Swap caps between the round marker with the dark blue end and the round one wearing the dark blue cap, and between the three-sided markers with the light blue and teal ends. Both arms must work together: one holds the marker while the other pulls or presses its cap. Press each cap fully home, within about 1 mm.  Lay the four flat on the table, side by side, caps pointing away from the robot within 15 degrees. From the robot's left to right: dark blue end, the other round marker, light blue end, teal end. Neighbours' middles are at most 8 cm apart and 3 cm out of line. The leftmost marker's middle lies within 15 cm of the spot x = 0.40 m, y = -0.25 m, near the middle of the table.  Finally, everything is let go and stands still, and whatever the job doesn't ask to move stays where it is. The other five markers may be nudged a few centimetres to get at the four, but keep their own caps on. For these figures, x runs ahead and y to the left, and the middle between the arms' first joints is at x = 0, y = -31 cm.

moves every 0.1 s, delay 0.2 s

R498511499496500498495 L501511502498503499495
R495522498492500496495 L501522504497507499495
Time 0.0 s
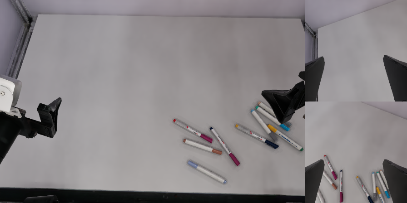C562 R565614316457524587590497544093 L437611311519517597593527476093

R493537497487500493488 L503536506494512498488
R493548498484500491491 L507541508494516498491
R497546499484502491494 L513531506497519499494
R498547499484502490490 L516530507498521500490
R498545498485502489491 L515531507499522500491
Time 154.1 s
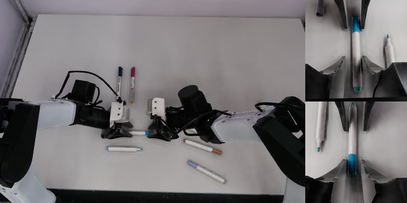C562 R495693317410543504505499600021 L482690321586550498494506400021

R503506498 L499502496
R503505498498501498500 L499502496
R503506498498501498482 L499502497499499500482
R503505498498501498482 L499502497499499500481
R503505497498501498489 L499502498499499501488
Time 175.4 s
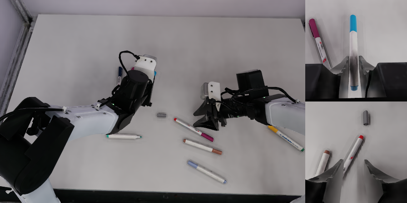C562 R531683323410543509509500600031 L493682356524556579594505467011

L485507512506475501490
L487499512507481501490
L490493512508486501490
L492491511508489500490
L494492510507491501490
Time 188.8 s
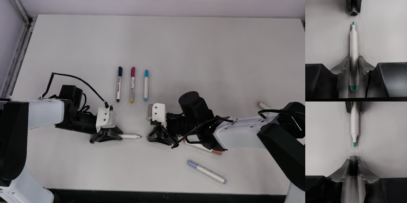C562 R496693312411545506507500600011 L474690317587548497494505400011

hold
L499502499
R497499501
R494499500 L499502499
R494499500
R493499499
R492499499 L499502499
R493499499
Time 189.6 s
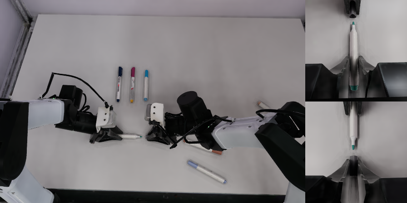C562 R495693313411544507507500600011 L474690317587548497494505400011

R496499499 L499502499
R498499498
R499499498
hold
hold
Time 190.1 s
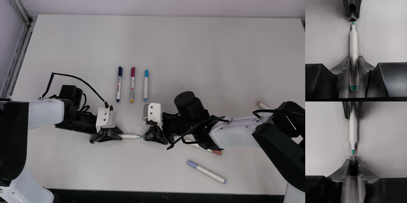C562 R493693313411544507507499600011 L474690317587548497494505400011

hold
hold
L499502499
L499502499
hold
L499502499
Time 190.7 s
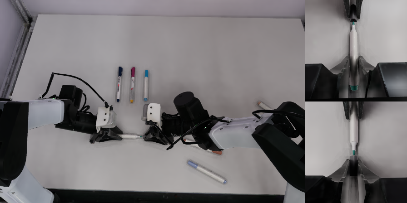C562 R493693312411544507507500600011 L474690317587548497494505400011

hold
R499499500
R498499500
R493499500
R489499500
R485499501
R484499502
R483499501500499500490
R483499500500498500490
R483499500500497501490
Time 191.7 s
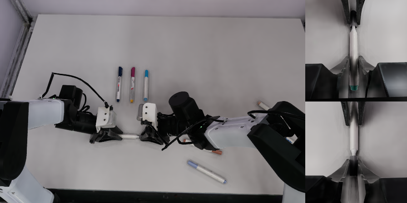C562 R489693312411545506507500600011 L474690317587548497494505400011

R481499499501497501490
R480499498502496501490
R480499498502496501490 L501502499
R483500498502496502490 L502502499
R482500497503496502490 L502502499
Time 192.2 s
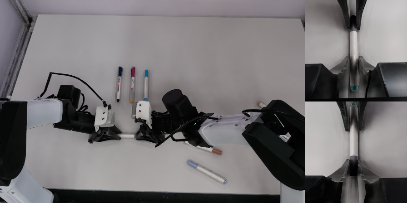C562 R486693313411546505506502600011 L473690317587549498495504400011

R482499497503496503490 L503502499
R483499497504496503490 L503502498
R483499497504496503490 L503502498
R483500497504496503490 L504502498
R487499497504497503490 L504501498
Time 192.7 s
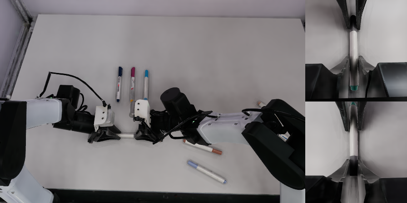C562 R485693314412547504506503600011 L472690317587549498496504400011

R490499496504498504490 L504502498
R492499497504498504490 L504502498
R495500496504499504490 L504502498
R498500496504499504490 L504502498
R499500496504499503490 L504502498
R499500496504499502490 L504502498
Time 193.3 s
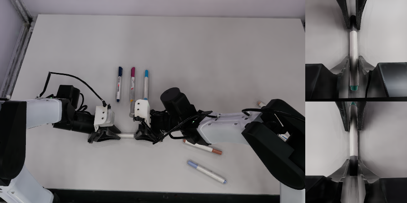C562 R485693314412546504506503600011 L472690317587549498496504400011

R498500496503499502490 L504502498
R498500496503499501490 L504502498
R498500496 L504502498
R498500496 L504502498
R498500496 L504502498
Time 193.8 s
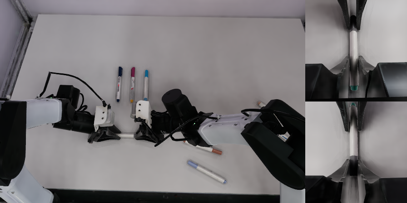C562 R486693314411545505506502600011 L472690317587549498496504400011

R498500497 L504502498
R498500497 L504502498
R498500497 L504502498
R498500497 L504502498
R498500497 L504502498
R498500497 L504502498
R499500497 L504502498
R498500498501499500522 L502501499
R498500499501499500522 L500500500
R507494499501499500519 L500485500
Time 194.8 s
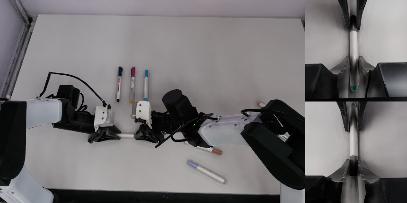C562 R485693314411544505506501600011 L472690317587549498496504400011

R519489503 L500470500
R529484506 L501456500
R529483505 L502453504504501499490
R532474505 L505458508507500497490
R533466503 L506469507507500495490
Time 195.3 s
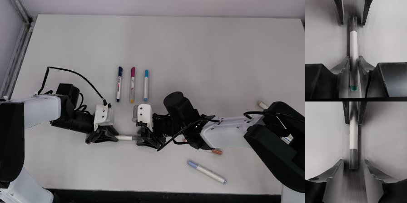C562 R488693312411546504505500600031 L471687315585553495495498400011

R532467501 L507478506506501495490
R523473501500498503500 L507479507506501495490
R513484499500498502500 L508479508507501494490
R508494496498497501500 L508479509508500494490
R508497496498498500500 L508479510508500494490
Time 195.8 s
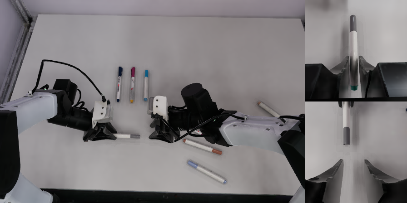C562 R497684314411544507507498600031 L470683315584554494495497400011

R506494498 L507481509507500494490
R506493499 L506487507504500495490
R515490501499500501500 L508494510501495496490
R523487504500502500500 L511499513500490498490
R533485505500503498500 L514501518500483499490
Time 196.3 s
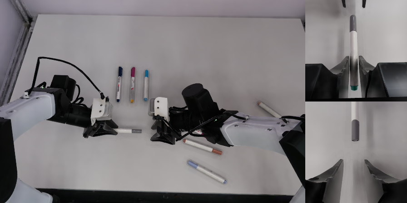C562 R498685312411545505505500600031 L472678317586552498495505400011

R539485506500504496500 L516503521499478500490
R532490503500502496500 L511505520498480501490
R534493501499503495500 L509506528499477502490
R537496499498502495500 L507507532499474503490
R535497498497503495500 L505509528499475504490
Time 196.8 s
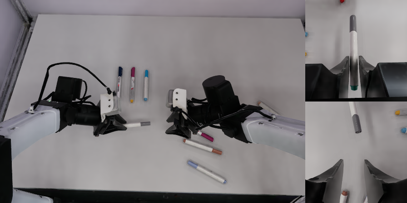C562 R510678316412546511511498599031 L478676321587548510510504401011

R539494500497503495500 L506506531501474504490
R539492500497503494500 L506505534502472503490
R535495498497502495500 L503505531502473503490
R537492500497502495500 L504506533502471503490
R537489501498502495500 L504507536501468503490
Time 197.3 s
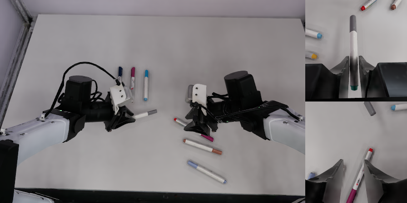C562 R525675317416551516517498599031 L484677328582550527530502405011

R530489502498501496500 L501509532501472503490
R526487503499501497500 L501512534500470503490
R523487502499500498500 L501511538501467503490
R516490500 L505508543502463503490
R509491500 L508503547504462503490
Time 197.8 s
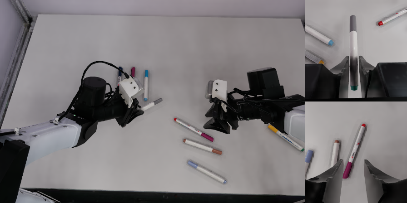C562 R538673318420557519522499598031 L490678334573552545552502415011

R501493499 L506497552505460502490
R498493500 L503495553506458501490
R497493502 L502496551505458501490
R497492503 L501499549505458502490
R497493503 L500501546504458502490
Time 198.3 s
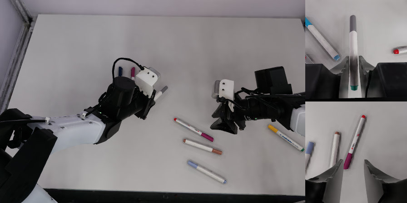C562 R542672317421558518522500597031 L498680345553555565576503435011

R498496502 L497505542503458503490
L490513533502459503490
L485520525502459504490
L479526516502463504490
L477527511502466504490
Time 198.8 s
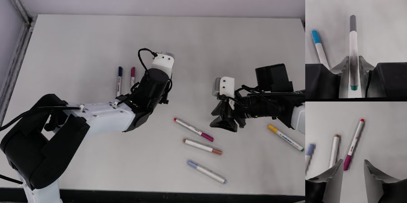C562 R541670318420557518522500598031 L507679357527554580594504466011

L477519509503474504490
L478509509504480504490
L481502509505486503490
L483500508505488503490
L485501508505490504490
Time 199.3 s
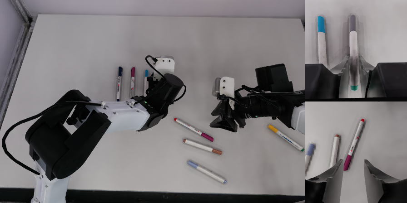C562 R541670318420557518521500598031 L505686358507556582599505488011

L485501508505490504490
L487506507505492504490
L489511506504493503490
L492510505504495502490
L493509504503496501490
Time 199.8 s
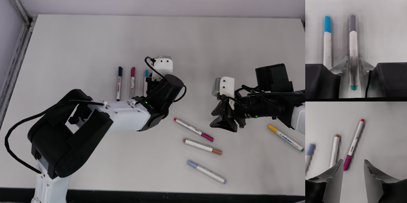C562 R541670318420557518521500598031 L503688359501555584600507494011

L494505502503497501490
L493505501502497501490
L493505500501497502519
L492504500501497502519
L492504499501497502518
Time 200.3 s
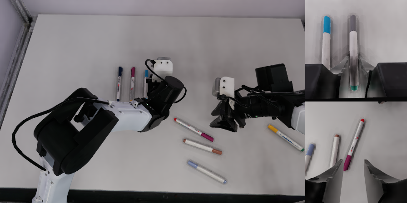C562 R541670318420557518521500598031 L503689360500553585600507496012

L492504499501497502500
L493504499501498502500
L494505498
L495505498
L496504498
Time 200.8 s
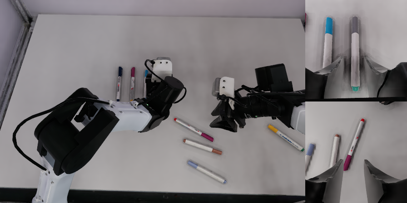C562 R541670318420557518521500598031 L502689360499552586600507497029

L498501500
L499494500
L499487500
L499482500
L499476500
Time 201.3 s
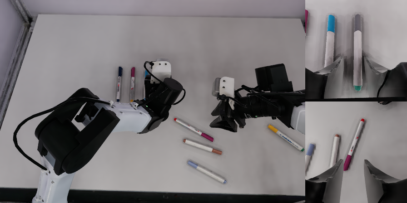C562 R541670318420557518521500598031 L501690360498551586600508498029

L496467496499500501505
L493457492500500500505
L488449486501501499520
L482446479503501498517
L478454475502501499512
L476461472501501500518
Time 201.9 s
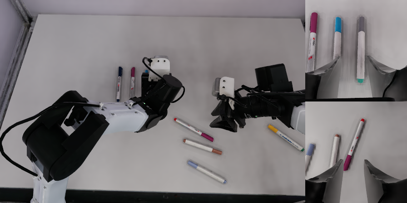C562 R541670318420557518521500598031 L499683357497553585600509498044

L478467474500501501518
L480471474500502501513
L483474477
L489480483
L491483486500502501512
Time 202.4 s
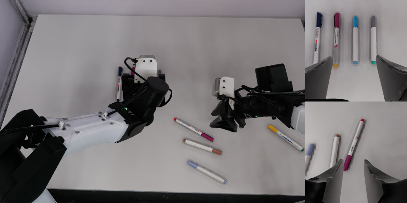C562 R541670318420557518521500598031 L490671349498551586600507499068

L493485487500502501512
L492486486500502501509
L493484487
L494484489
L494485490
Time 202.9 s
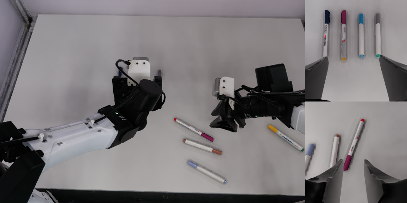C562 R541670318420557518521500598031 L486668345498551586600507498080

L494486490
L494487490
L496488491
L497490493
L498491494
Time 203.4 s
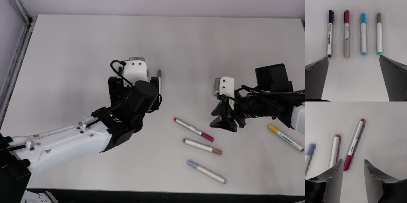C562 R541670318420557518521500598031 L484665343498551586600507498080

L499492495
L499492495
L499491495
L500492496
L500495498
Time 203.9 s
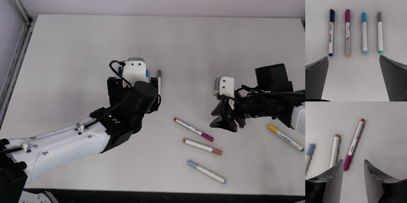C562 R541670318420557518521500598031 L484664342498551586600507498080

hold
L500502500
hold
hold
hold
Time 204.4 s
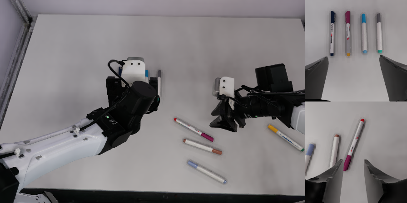C562 R541670318420557518521500598031 L484662341499551586600508497080

hold
hold
hold
hold
hold
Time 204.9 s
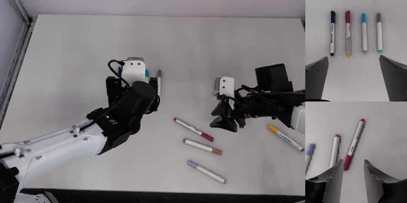C562 R541670318420557518521500598031 L484662341499551586600508497080

hold
hold
hold
hold
hold
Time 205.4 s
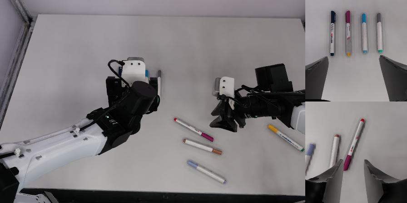C562 R541670318420557518521500598031 L484662341499551586600508497080

hold
hold
hold
hold
hold
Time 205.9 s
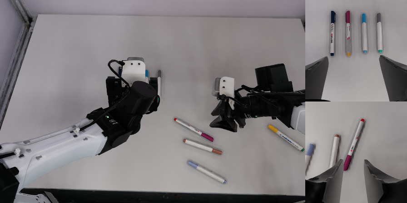C562 R541670318420557518521500598031 L484662341499551586600508497080

done
